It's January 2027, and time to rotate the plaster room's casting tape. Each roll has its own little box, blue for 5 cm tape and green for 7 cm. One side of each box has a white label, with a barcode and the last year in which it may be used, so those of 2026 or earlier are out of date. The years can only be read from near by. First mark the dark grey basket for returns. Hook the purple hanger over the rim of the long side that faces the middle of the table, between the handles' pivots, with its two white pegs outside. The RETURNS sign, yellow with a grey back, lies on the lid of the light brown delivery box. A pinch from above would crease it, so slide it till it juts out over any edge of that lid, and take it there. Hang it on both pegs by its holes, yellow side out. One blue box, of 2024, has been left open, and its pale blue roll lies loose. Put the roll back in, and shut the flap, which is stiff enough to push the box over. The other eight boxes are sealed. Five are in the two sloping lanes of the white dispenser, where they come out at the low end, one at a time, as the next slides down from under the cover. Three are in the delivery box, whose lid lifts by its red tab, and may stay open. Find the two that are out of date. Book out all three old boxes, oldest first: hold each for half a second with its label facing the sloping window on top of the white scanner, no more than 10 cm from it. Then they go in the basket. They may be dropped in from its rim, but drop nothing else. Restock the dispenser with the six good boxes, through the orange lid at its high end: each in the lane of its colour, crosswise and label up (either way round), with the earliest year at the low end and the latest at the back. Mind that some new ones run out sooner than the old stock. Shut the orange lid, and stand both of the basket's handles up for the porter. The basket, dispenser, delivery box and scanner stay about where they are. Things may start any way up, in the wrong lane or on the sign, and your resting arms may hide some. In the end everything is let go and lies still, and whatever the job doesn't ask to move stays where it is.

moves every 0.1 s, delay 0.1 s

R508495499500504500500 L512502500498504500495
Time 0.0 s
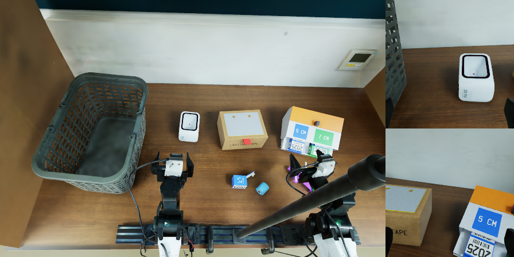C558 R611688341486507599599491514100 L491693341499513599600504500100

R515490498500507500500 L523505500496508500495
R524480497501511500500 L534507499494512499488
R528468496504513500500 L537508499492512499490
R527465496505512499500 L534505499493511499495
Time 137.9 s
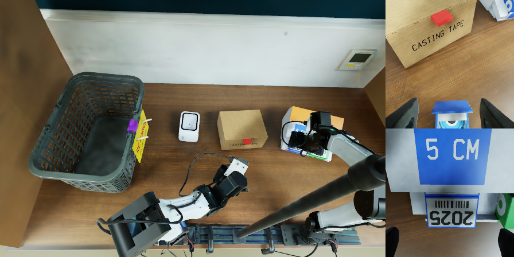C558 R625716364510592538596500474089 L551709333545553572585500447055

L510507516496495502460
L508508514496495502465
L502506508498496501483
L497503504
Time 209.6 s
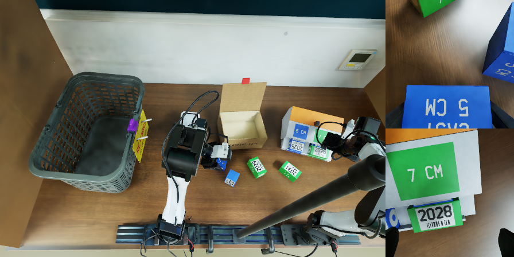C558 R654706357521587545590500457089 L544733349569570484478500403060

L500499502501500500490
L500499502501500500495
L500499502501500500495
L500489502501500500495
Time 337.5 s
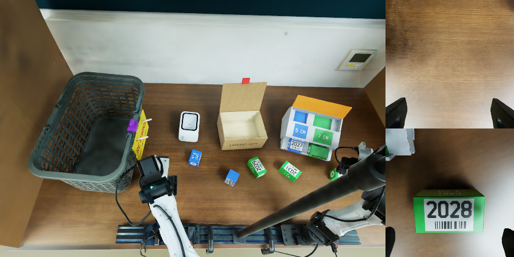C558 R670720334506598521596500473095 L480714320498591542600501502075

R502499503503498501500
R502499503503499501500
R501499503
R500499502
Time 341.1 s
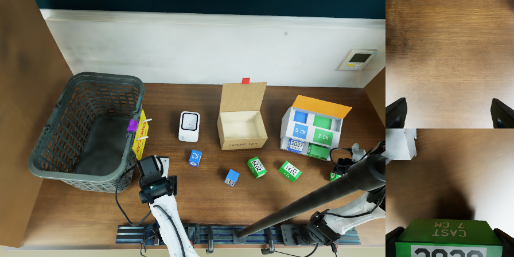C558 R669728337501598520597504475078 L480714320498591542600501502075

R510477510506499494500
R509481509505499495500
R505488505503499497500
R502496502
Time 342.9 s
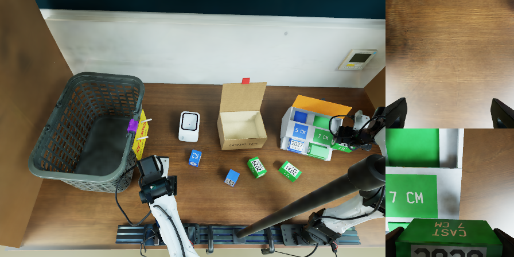C558 R665702365511590543597500475078 L480714320498591542600501502075

R492498533508503498500
R491498535508502498500
R491504531506502500500
R493509526504503500500
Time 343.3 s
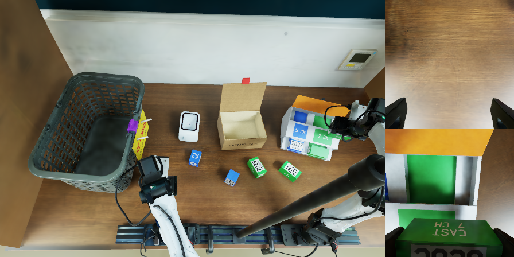C558 R662698375514585552597499476078 L480714320498591542600501502075

R494511524504503500500
R495510520503503500500
R498511514501503501500
R498513511500503501500
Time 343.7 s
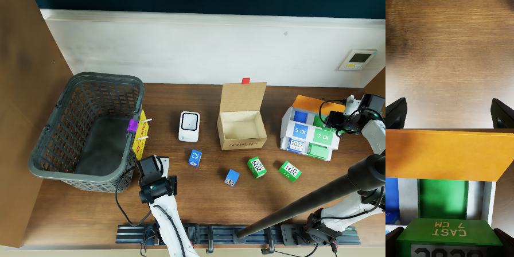C558 R659697382515580558597499477078 L480714320498591542600501502075

R498513511501503501500
R497513512501503501500
R496515510500503502500
R496518509500502502500
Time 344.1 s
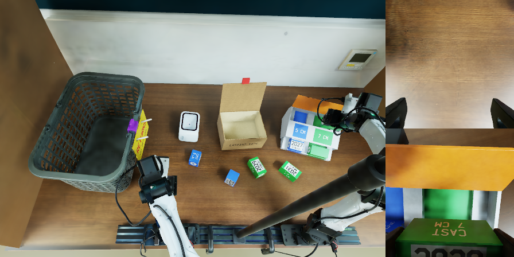C558 R658697385515579560597499476078 L480714320498591542600501502075

R496517509
R497518505
R498520502497502502500
R500519502498503501500
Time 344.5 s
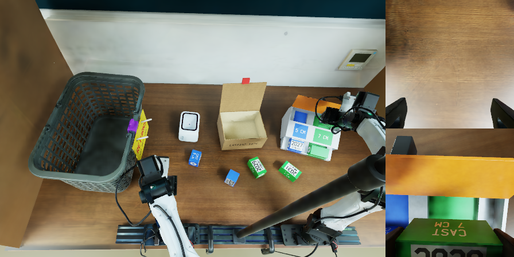C558 R657697388515577562597500477078 L480714320498591542600501502075

R500518501498503501500
R500520500497503502500
R500521498496502502500
R499519498496502502500
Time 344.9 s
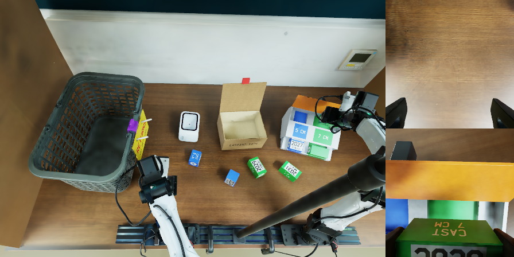C558 R657697389516577562597500476078 L480714320498591542600501502075

R499513498497501501500
R500505499
hold
hold
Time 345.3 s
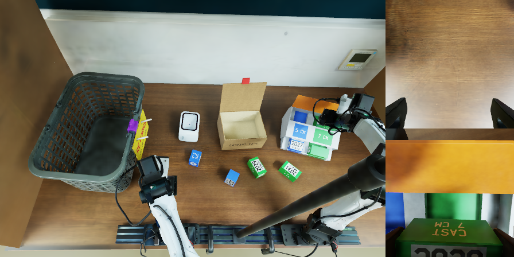C558 R656701388515579560597501474078 L480714320498591542600501502075

hold
R504501504499502497490
R507502508498504493490
R509505512498505490490
R511504515499506488490
R512510515498507488490
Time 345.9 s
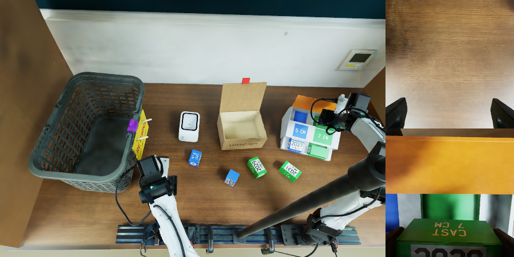C558 R657702389521579558596495472077 L480714320498591542600501502075

R511517512497507489490
R510509509499505491490
R509505507500504493490
R508505506500503495490
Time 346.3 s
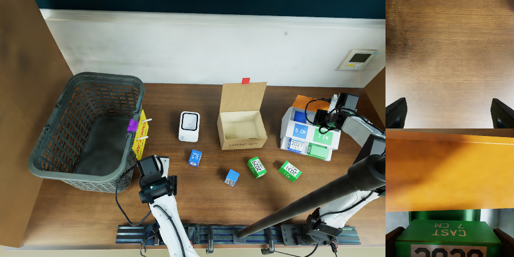C558 R659709393530578555594485469077 L480714320498591542600501502075

R505507506499502497490
R503505504
R502500504
R502498504
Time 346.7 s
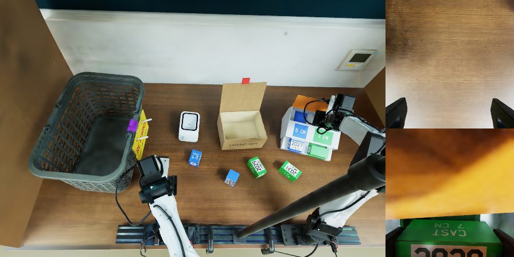C558 R660711394534578553593482467077 L480714320498591542600501502075

R503497504
R499497505
R495497506
R493498507501500501490
R491499508502499504490
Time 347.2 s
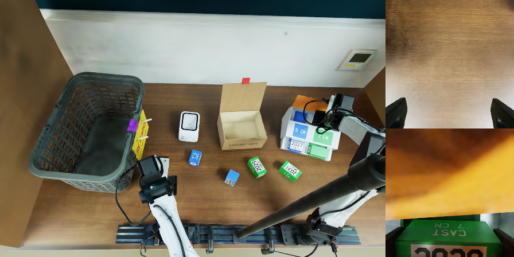C558 R660711394535577553592481466077 L480714320498591542600501502075

R495501507503496509490
R499502507504493513490
R501503507505492516490
R502504507505491517490
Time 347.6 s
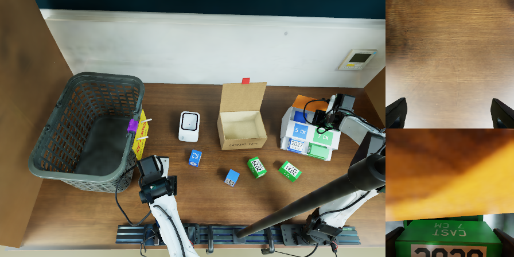C558 R659711394533578554593484466077 L480714320498591542600501502075

R501507505503492514490
R499509503501493510490
R497511502500494506518
R497512502499495505518
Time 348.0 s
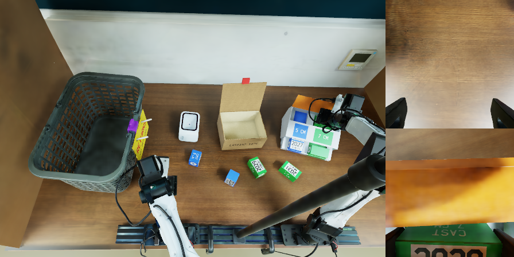C558 R661710395522577560595496469080 L480714320498591542600501502075

R497511500498495504512
R500504499499497503500
hold
hold
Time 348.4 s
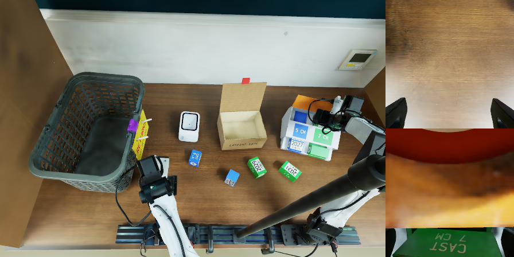C558 R660713396518578560596500472094 L480714320498591542600501502075

R499493496
R498486492
R498478490
R498469488503500498500
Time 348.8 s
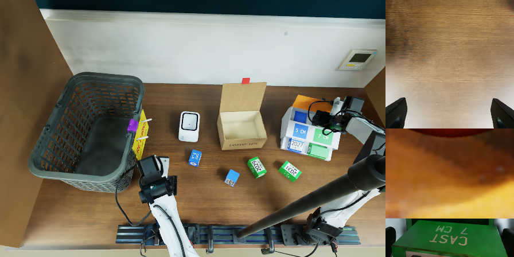C558 R659714394515581557596501473094 L480714320498591542600501502075

R499458488504500498500
R499452487504500498500
R499452489504501498500
R500450494506501497500
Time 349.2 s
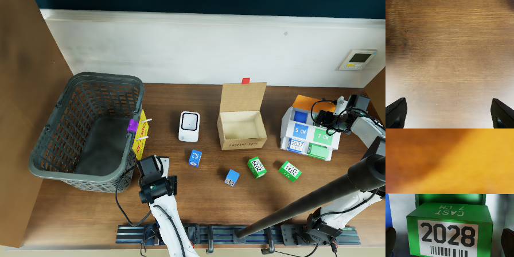C558 R658707389514582555596501474094 L480714320498591542600501502075

R501458498506501497500
R502469500506501497500
R502478501505501498500
R502482500504501498500
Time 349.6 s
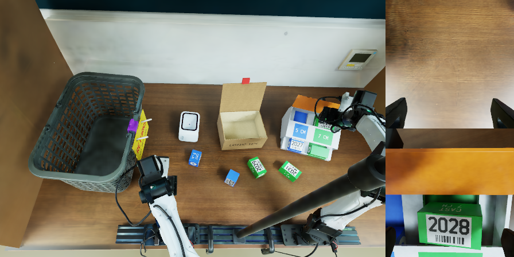C558 R658700388515581557596501474094 L480714320498591542600501502075

R502482500504501498500
R502482500504501498500
R502483500504501498500
R502487500503501499500
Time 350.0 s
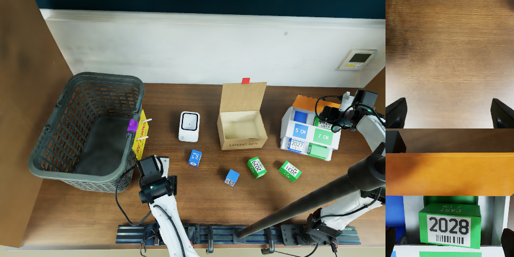C558 R658698388515580558596501474094 L480714320498591542600501502075

R501494500
hold
hold
hold
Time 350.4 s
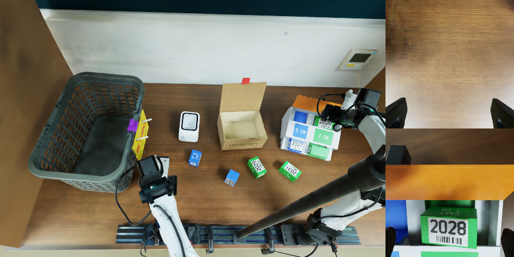C558 R658695388516578560596501473094 L480714320498591542600501502075

R500510499497500500500
R500518499494500501500
R498526500492499502500
R496533502491499502500
R497539504490499502500
R498540504490499502500
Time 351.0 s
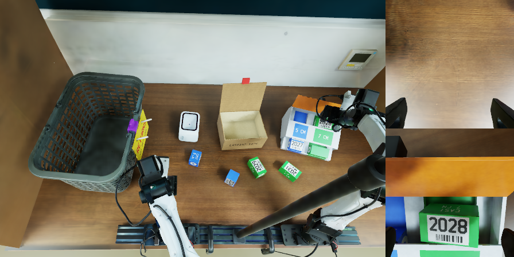C558 R658699388515581557596501473094 L480714320498591542600501502075

R499536506493499501500
R499533507495499501500
R500532509496499500500
R500534510496499500500
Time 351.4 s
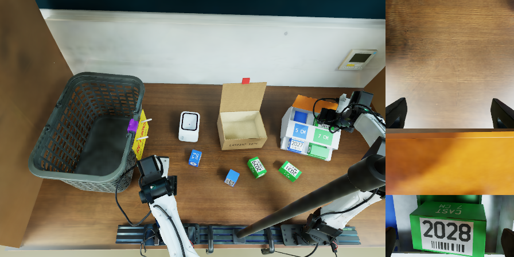C558 R658705389513584553596502473094 L480714320498591542600501502075

R498529507496499500500
R497522504497499500500
R494516504
R491516503497499500500
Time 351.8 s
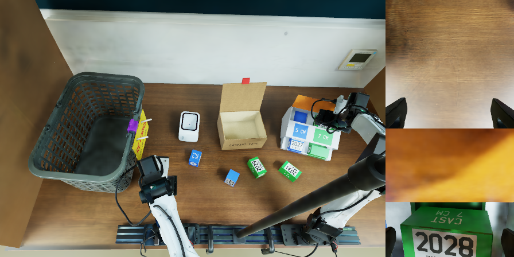C558 R659709391513584553596502473094 L480714320498591542600501502075

R489516503497499500500
R487516503497499500500
R487516503497500500500
R487516502497500500500
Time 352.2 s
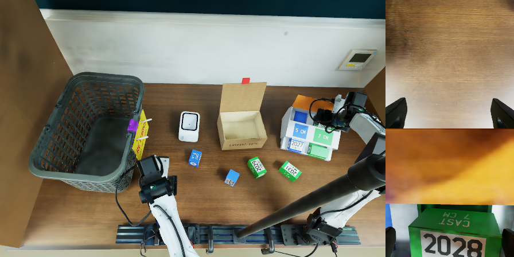C558 R657709392513584553597501475094 L480714320498591542600501502075

R491516501497501500500
R492516500497501501500
R493516500497500501500
R493516500497500501500
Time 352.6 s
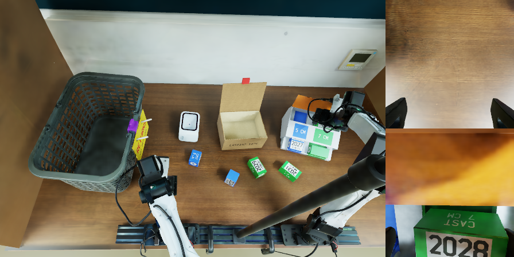C558 R656709392514584553597500474094 L480714320498591542600501502075

R493516500497500501500
R493516500497500501500
R498516498497500502500
R505514495497500502500
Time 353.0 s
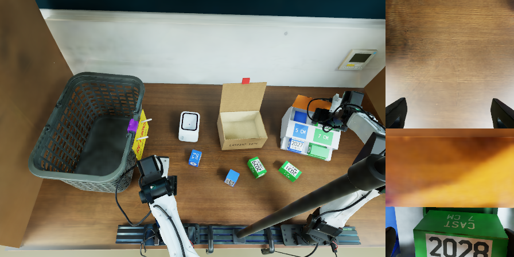C558 R656710393515584552596499474094 L480714320498591542600501502075

R508510493498500502500
R509507493
R508506494
R506506494
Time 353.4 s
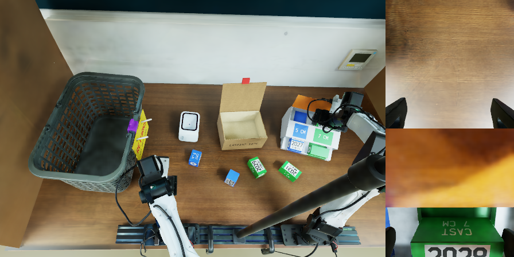C558 R657711393515584552596499473094 L480714320498591542600501502075

R502496489
R499486484
R499475479
R499461479
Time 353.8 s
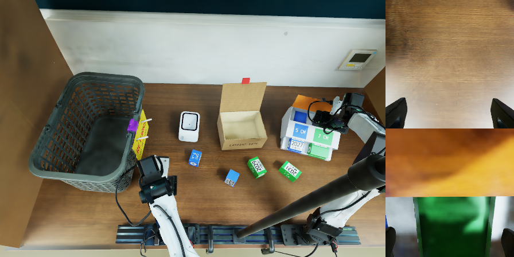C558 R657712390514586548596500472094 L480714320498591542600501502075

R501465485503499499500
R503477491503499499500
R503489495
R503492495
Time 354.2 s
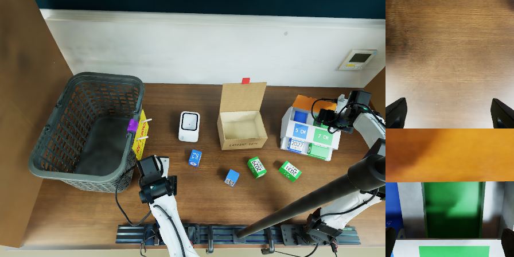C558 R656704387514586550596500472094 L480714320498591542600501502075

R503492495
R503492495
R503491497
R501492498
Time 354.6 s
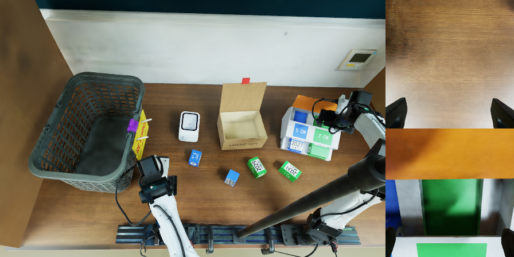C558 R656704386514586549596500472094 L480714320498591542600501502075

R500495499
hold
hold
hold
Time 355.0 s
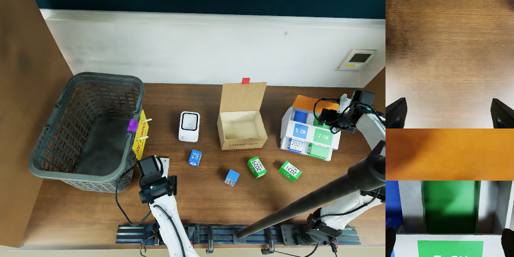C558 R657702385514585551596500473094 L480714320498591542600501502075

R498506491498500500500
R496510482497500501500
R493517471496500501500
R492520466495500501500
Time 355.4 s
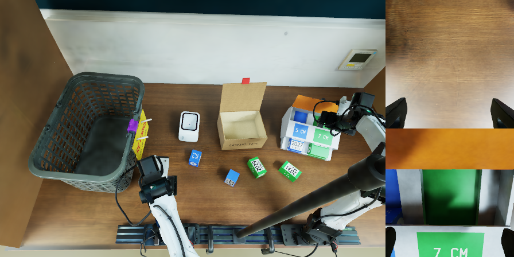C558 R656704382513586549596500474094 L480714320498591542600501502075

R492520467495500501500
R493518470496500501506
R494517472497500500506
R494515476497499500500
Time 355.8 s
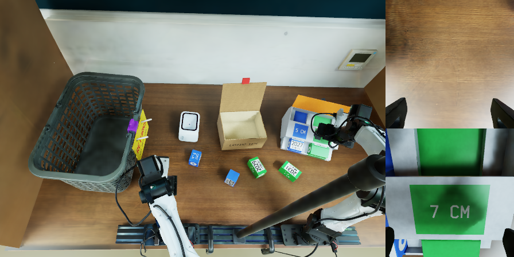C558 R653709371511589543596501473097 L480714320498591542600501502075

R495513480
R496511485498500500500
R497510487
R498509490498500500500
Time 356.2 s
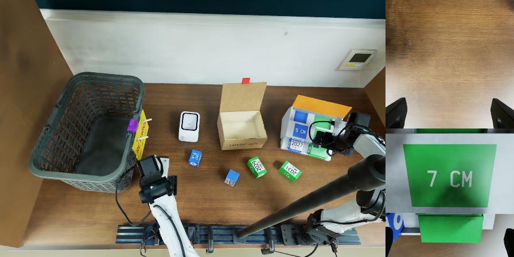C558 R650713363511591541597500474099 L480714320498591542600501502075

R498508491
R499508492
R498508492
R499508493499500500500
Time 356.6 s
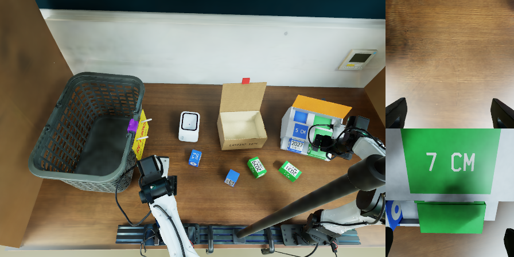C558 R649715360510591539597500474099 L480714320498591542600501502075

R499507493
R500505496
R500504498
R500504499
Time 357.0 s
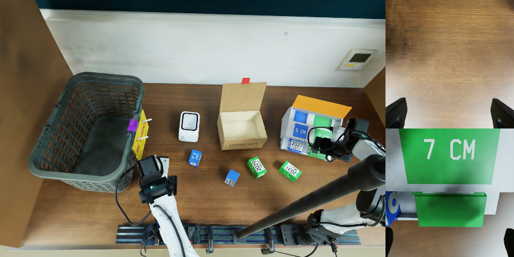C558 R649716358510592538597500474099 L480714320498591542600501502075

R500504499
R500504500
R500503500
R500503500
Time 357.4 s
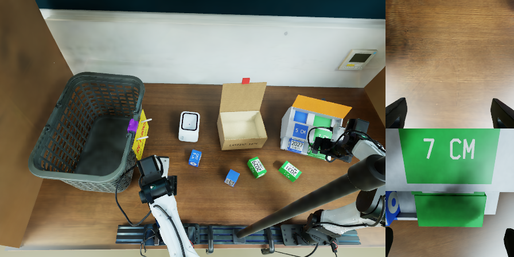C558 R649716358510592539597500474099 L480714320498591542600501502075

R500503500
R500502500
R500502500
R499502500
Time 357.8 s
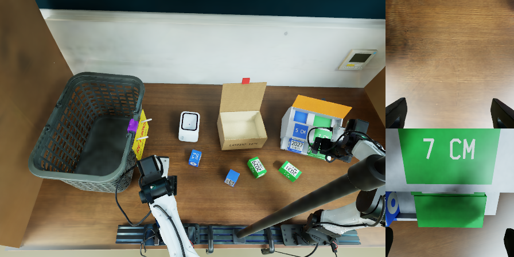C558 R649716358510591539597500474099 L480714320498591542600501502075

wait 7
R501507502
R502513505
R502518506
R502520505
R501519506
